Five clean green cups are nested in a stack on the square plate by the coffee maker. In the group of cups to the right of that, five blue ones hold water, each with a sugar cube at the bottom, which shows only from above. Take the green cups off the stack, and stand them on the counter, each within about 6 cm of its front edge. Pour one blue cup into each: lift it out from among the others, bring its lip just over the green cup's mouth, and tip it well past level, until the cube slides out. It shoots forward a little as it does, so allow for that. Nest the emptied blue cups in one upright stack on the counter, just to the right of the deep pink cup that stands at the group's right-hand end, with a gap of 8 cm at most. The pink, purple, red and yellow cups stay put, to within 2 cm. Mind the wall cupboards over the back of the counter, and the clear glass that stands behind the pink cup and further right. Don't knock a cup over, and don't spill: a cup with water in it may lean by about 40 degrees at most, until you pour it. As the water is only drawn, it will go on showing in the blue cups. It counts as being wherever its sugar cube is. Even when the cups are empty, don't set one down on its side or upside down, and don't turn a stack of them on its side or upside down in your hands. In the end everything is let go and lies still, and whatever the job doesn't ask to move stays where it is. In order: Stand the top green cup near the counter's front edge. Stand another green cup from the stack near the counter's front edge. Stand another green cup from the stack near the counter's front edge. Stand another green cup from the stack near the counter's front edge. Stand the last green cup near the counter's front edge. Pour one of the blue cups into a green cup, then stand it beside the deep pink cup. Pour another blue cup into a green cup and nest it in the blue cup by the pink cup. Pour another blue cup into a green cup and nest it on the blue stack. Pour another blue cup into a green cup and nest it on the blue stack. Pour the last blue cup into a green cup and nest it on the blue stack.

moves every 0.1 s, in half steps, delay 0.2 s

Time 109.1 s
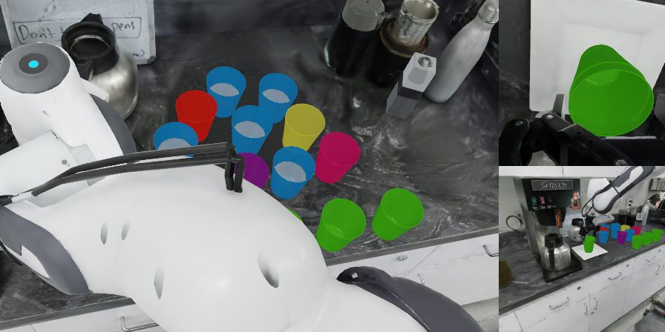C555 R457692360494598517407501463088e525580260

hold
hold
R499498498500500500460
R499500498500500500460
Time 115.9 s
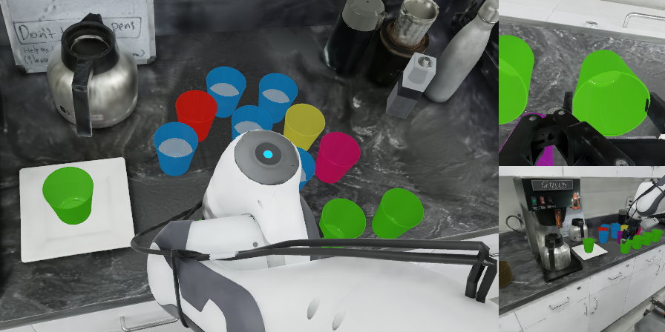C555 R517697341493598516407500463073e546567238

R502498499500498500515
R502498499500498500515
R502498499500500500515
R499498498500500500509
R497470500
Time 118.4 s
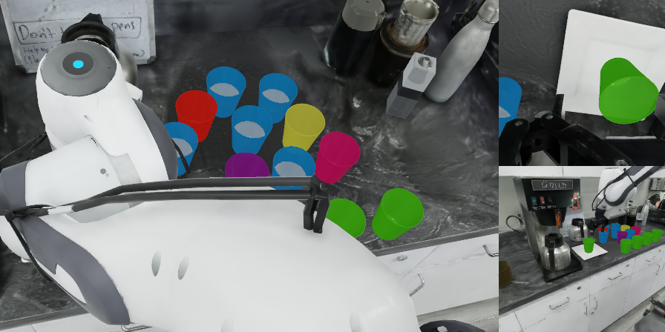C555 R467682355492598519408500460088e532573251

R448536521495508496500
R459540515496506498500
R470540510496506498500
R480536507494506499500
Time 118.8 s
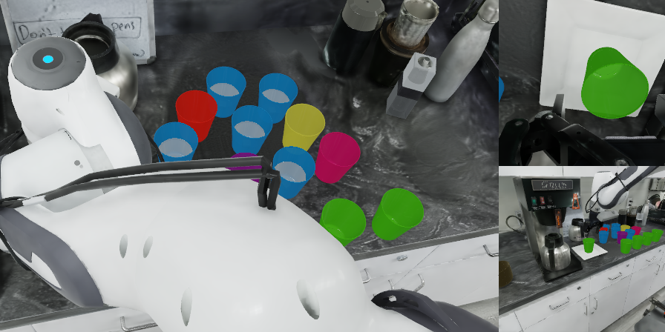C555 R461686358493598518408501460088e528576256

R484532509497506500500
R484528509498506501500
R484526509498506501500
R486526508498506501500
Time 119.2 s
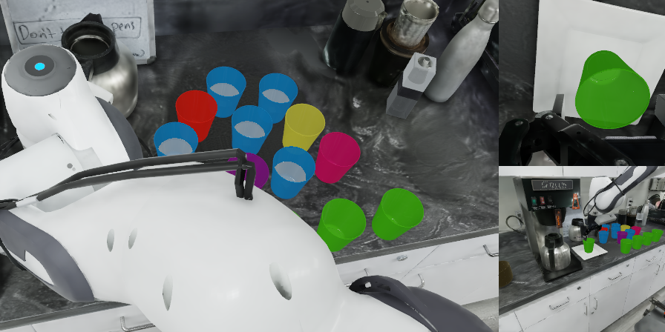C555 R459691358494598517408501460088e526579258

R488526507
R488520507
R488514507
R488510507
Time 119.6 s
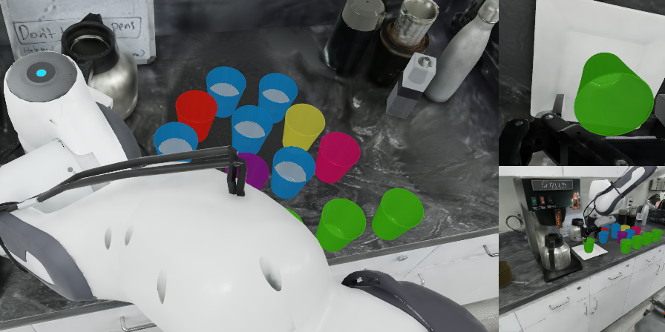C555 R459694358494598517408501460088e526579259

R488506507
R488506507
R488506507
R489506506
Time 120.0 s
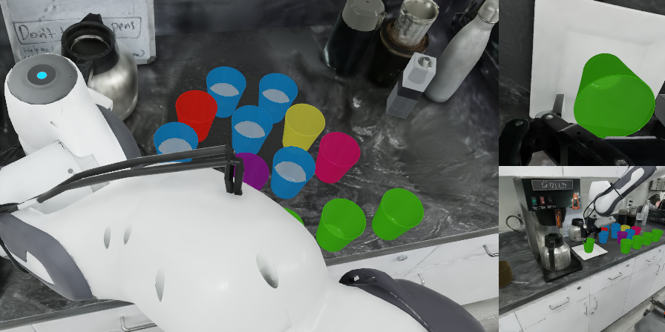C555 R459694358494598516408501461088e525580260

R491506504
R496504501
hold
hold
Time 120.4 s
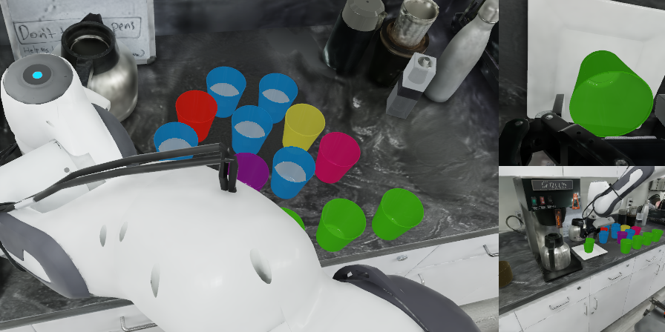C555 R457695359493598517407500463088e525581261

R504498499
R504498499
R503498498
R503498498
R502498496
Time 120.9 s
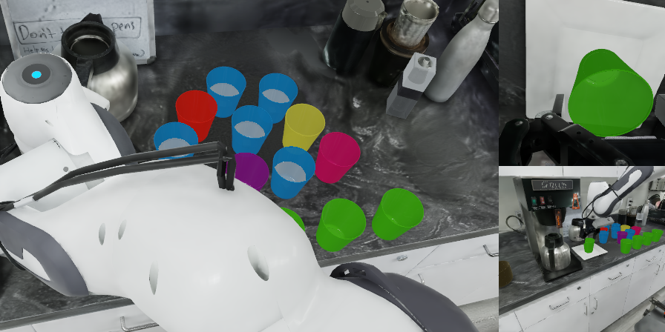C555 R457695359493598517407500463088e525581261

R502498496
R502498496
R503498498
R503498498
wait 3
R502498499500500500460
R502498499500500500460
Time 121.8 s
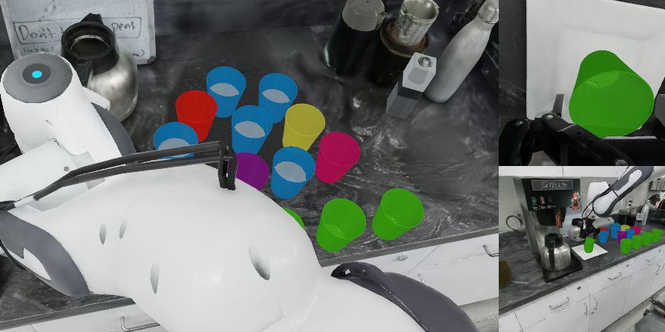C555 R457695359494598516407500463088e525581261

R502498499500500500460
R502500499500500500460
R500502497500500500460
R500502497500500500460
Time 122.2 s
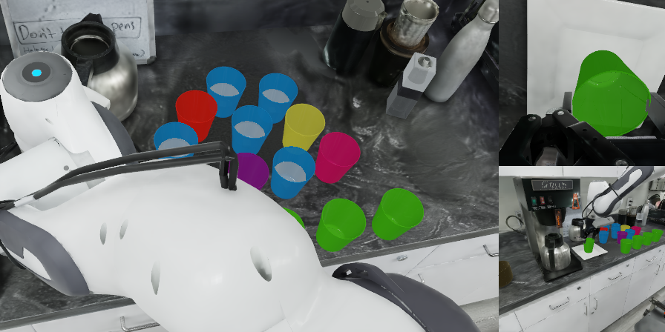C555 R457695359494598516407500463074e525581261

R497486502500500500460
R495470506
R509452496
R523440483
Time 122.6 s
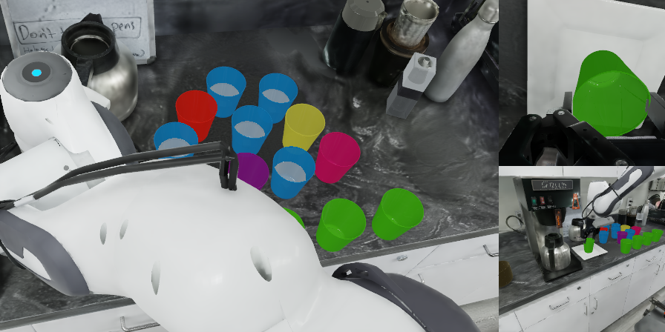C555 R458695359494598516407500463074e525581261

R544448465
R559462449
R571480435
R577490429
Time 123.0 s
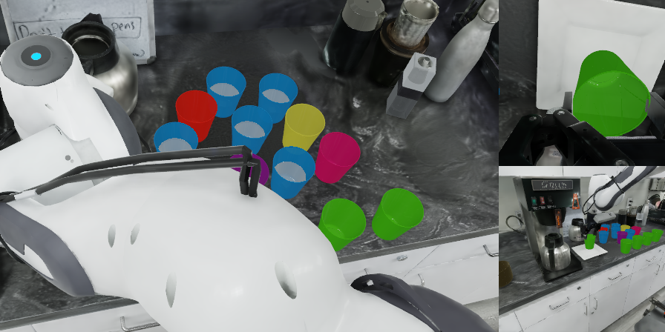C555 R460688358494598517407501464074e527578257

R575496427
R572498429502496506490
R571502431502496506490
R570502433503498508490
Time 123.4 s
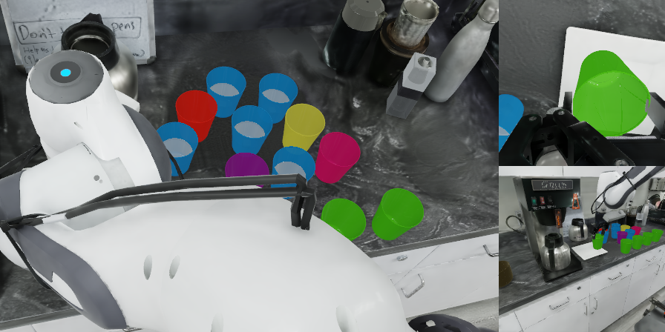C555 R471686350497599515407503464074e533573250

R570508436503498508490
R565510443503498508490
R548508454503498508490
R537514466505500506490
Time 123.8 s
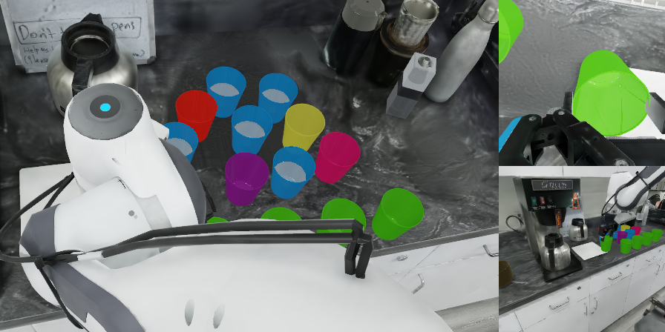C555 R481688341497599515407503463074e538569242

R525518474505500506490
R520522480505500506490
R518522487505498506490
R512514493505498506490
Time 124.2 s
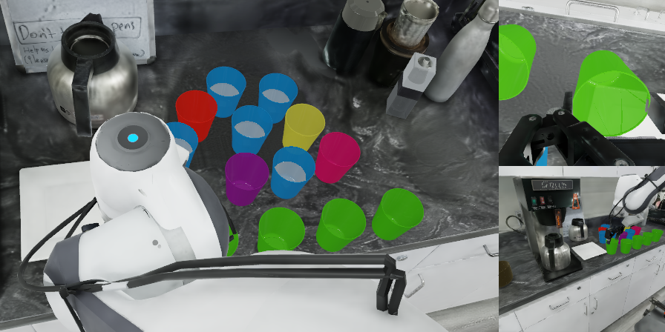C555 R487691336497599515407502463074e541567238

R509512498505498506490
R504510502505500506490
R501512504505500506490
R499514506505500506490
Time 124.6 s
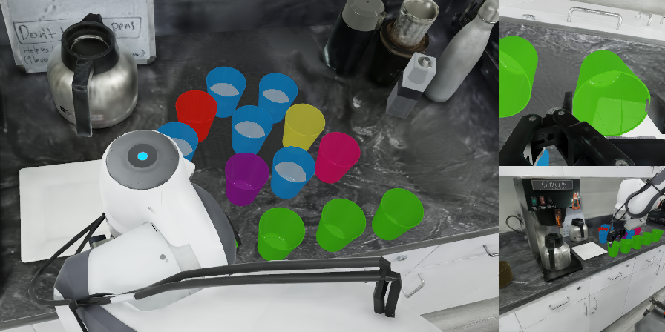C555 R489694334497599515407502463074e541567238

R500516507505500506490
R499514508504500505490
R498510511502500506490
R497508512502500506490
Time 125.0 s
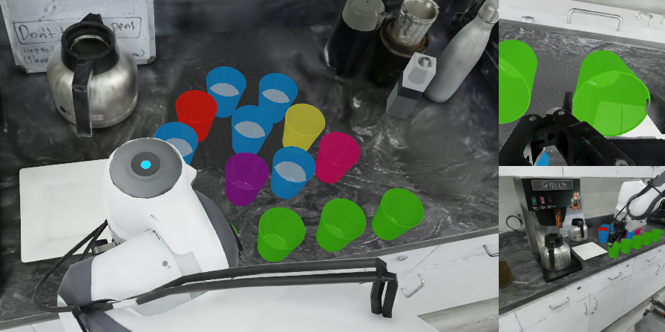C555 R490695333496599515407502463074e541567238

R497506512504500505490
R495506514504500505490
R495506514504500505490
R497506510
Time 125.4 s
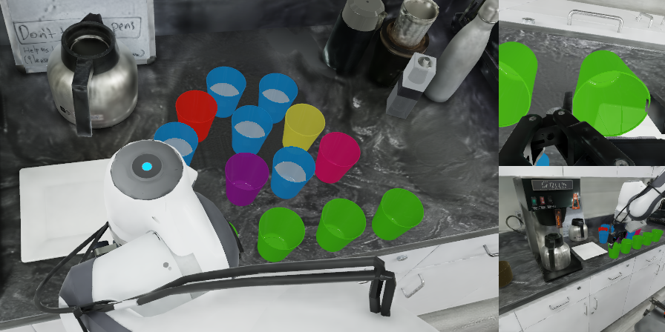C555 R490696333496599515407502463074e541567238

R498504507
hold
hold
R496498498
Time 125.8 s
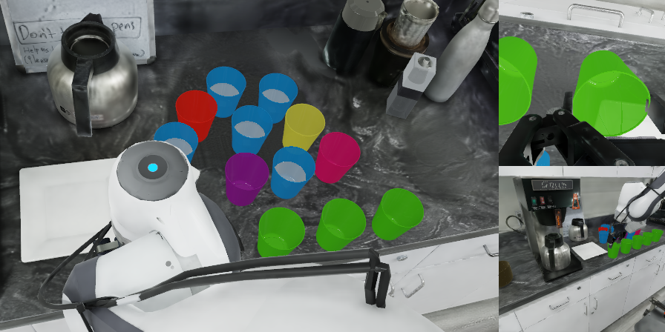C555 R490697334494598516407501463074e541567239

R498498497
R498498497
R498498497
hold
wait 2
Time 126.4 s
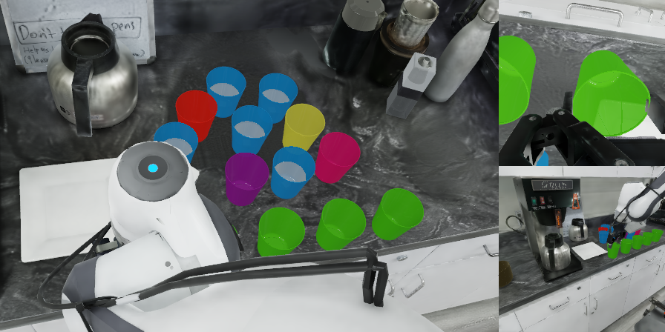C555 R489697334494598516407501463074e540567239

hold
R502498499500500500515
R502498499500500500515
R502498499500500500515
R502498499500500500509
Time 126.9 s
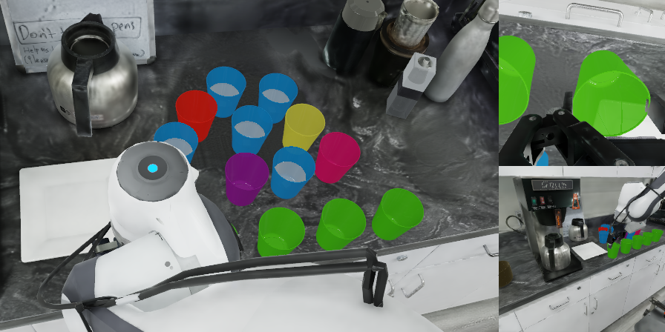C555 R489697334494598516407501463076e540567239

R500472500
R501446502501500502500
R507432522508500504500
R512428541514502505500
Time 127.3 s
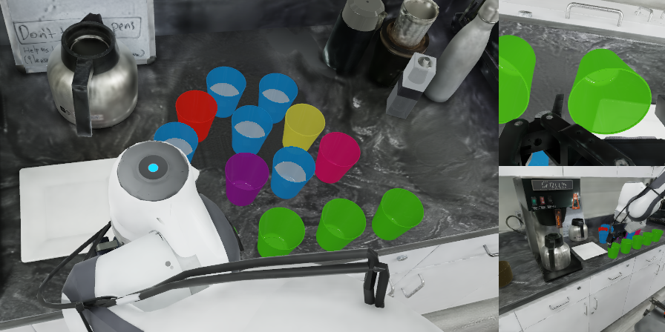C555 R489696335494598517407500463089e541567238

R518444561516502505500
R521462576519504506500
R522480591522504506500
R524494597522502506500
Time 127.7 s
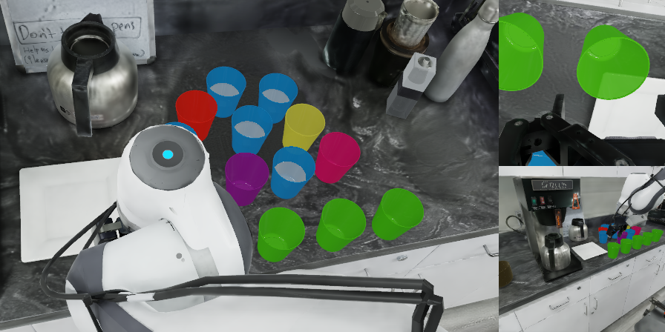C555 R490686340490597524407499464089e543566235

R523504602522502503500
R521510606522502503500
R518512609522502503500
R516512610522502503500
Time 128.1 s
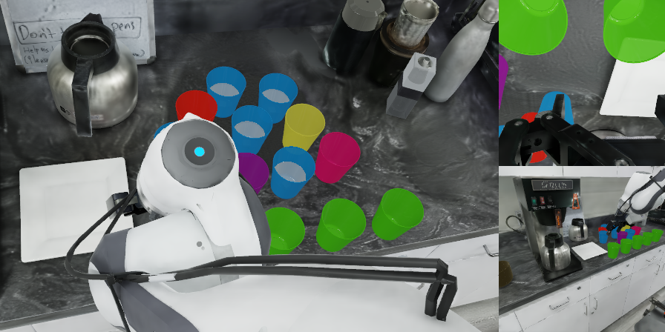C555 R494683351486593535406499467088e543567237

R517514611522502503500
R517514611522500503500
R513514585516500501500
R510518577514500502500
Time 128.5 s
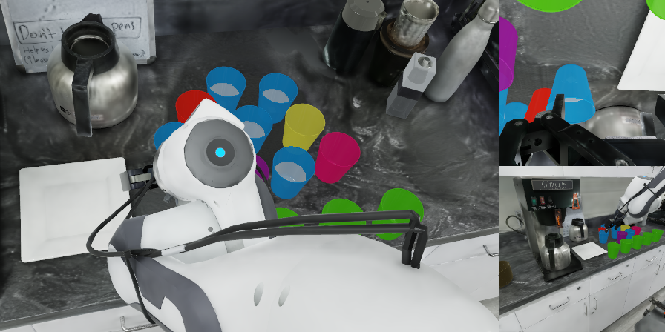C555 R497683364484587546405499469088e542569244

R505520571514500502500
R504518569514500502500
R504520556510500503500
R504524549508500501500
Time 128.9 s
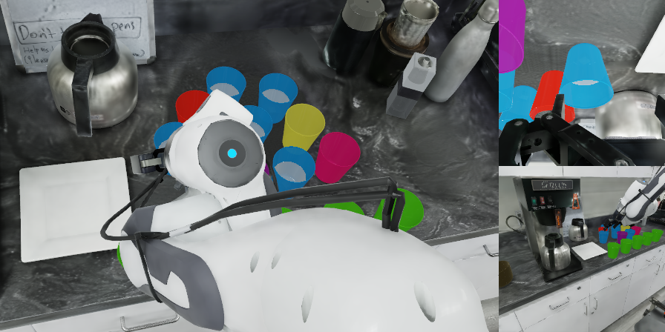C555 R499684374483583553405500470088e540571251

R502526543506498501500
R497528537
R496528535503498500500
R497528532504500502500
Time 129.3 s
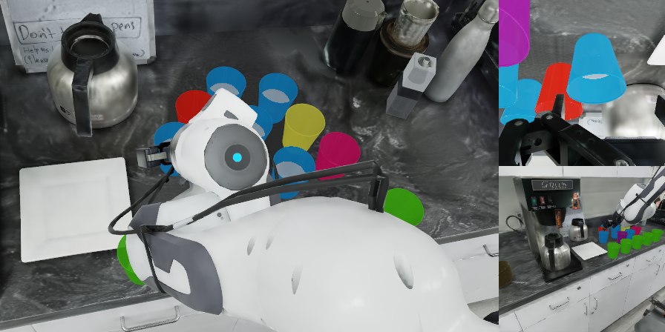C555 R500685378483581557404500470088e539573255

R497526532
R495526531504500502500
R497524530
R496518525
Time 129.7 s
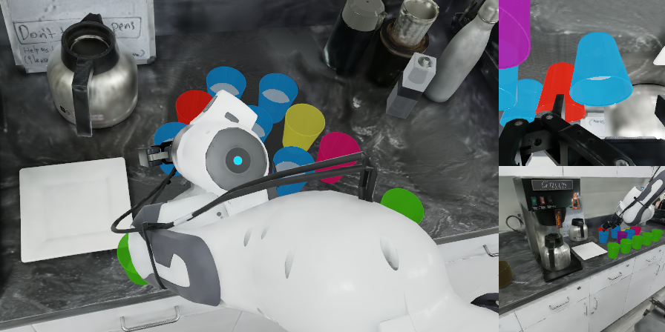C555 R501688381482580558404500471088e539575258

R495516521
R496512518
R495510516
R496510515
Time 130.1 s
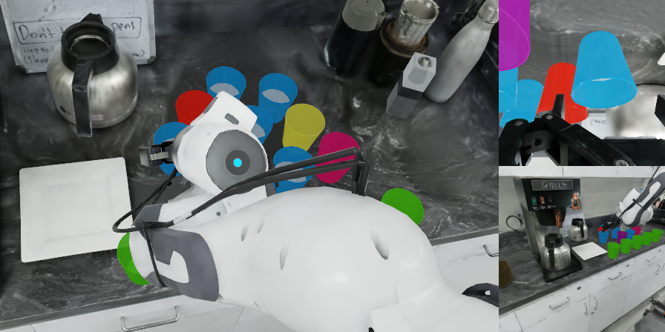C555 R501689382482579559404500471088e538576260

R495510514
R496510511
R498506507
hold
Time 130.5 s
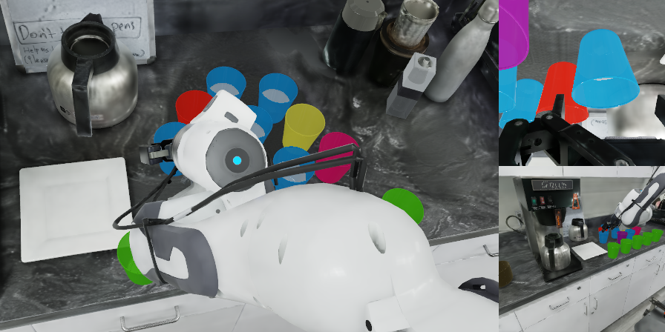C555 R500690384482579559404500471088e538577261

hold
R500496497
R500496497
R501498494
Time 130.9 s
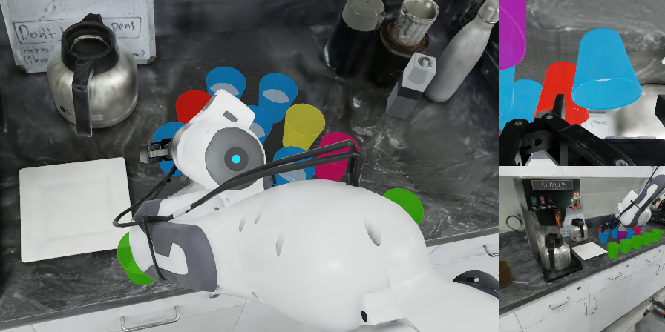C555 R500691385482579559404500471088e538578263

R502498496
R502498496
R502498496
R502498496
R502498496
R498510507
R493520515
R494524519
R492530526
R490530530
R488528531
R490526530
R490524530
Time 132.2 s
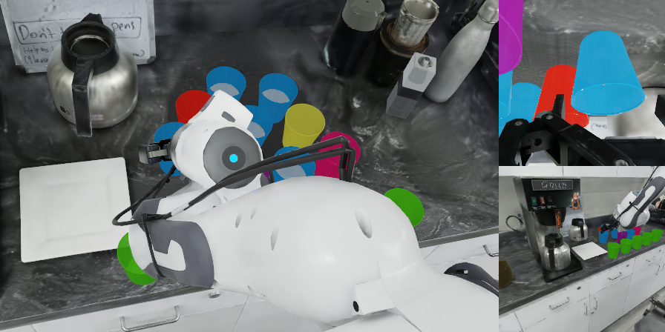C555 R500693386482579558404500470088e537579265

R490524530
R490522527
R492518523
R493514518
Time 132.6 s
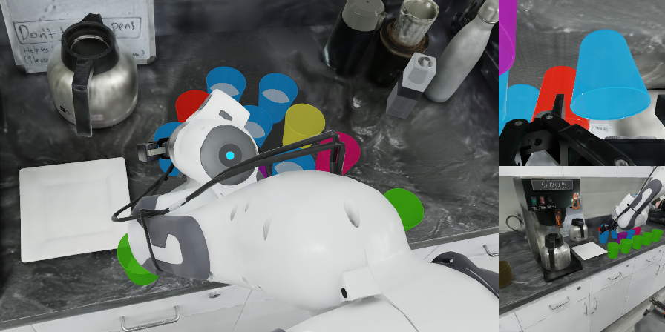C555 R499696388482579558404500470088e537581267

R493510515
R495510514
R494508512
R496508511
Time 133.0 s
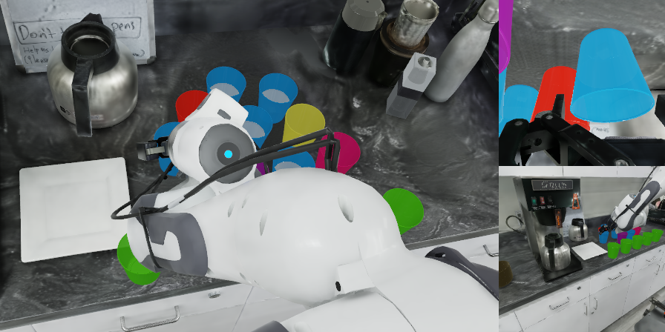C555 R498697390482579558404500470088e536582269

R496506508
R498504504
hold
hold
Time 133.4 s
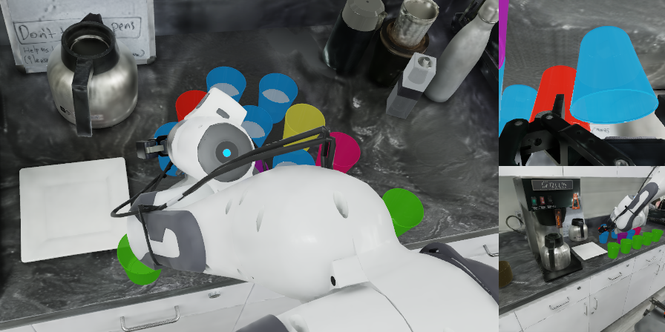C555 R498698391482579559404500470088e536583270

hold
hold
hold
hold
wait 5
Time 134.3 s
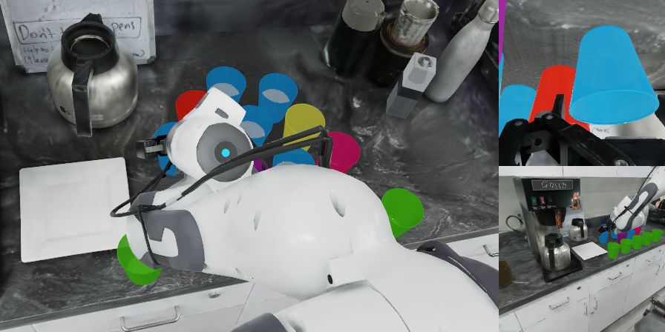C555 R498698391482579559405500470088e536584270

R500498497500500500460
R500498497500500500460
R500498497500500500460
R500500497500500500460
R501502494500500500460
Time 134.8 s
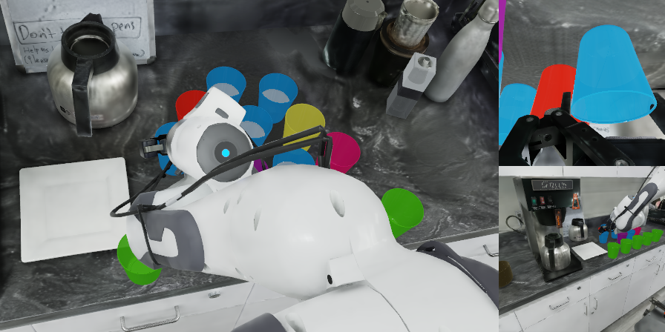C555 R498698391482579559405500470075e536584270

R501502494500500500460
R499502496500500500460
R501502494
R501502494
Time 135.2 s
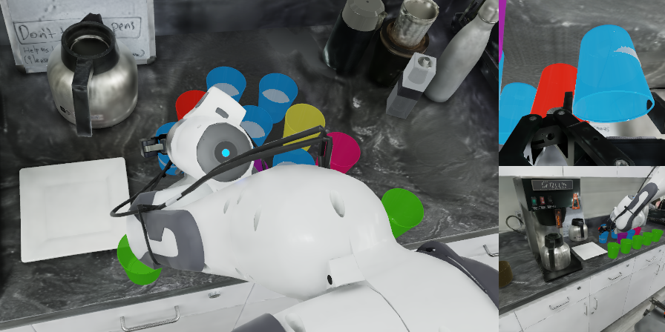C555 R498697392482578559405500470073e536584270

R501502494
R500502497
R500502497
R500502497
R500502497
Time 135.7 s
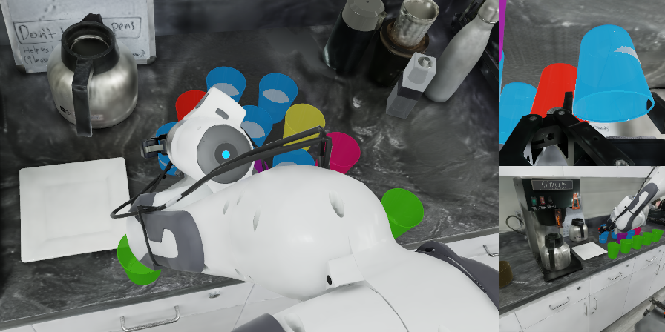C555 R498697391482578560405500470073e536583270

R500502497
R500480500
R500458503
R498430501
R497404502
R496388495
R493382488
R490390470490500497490
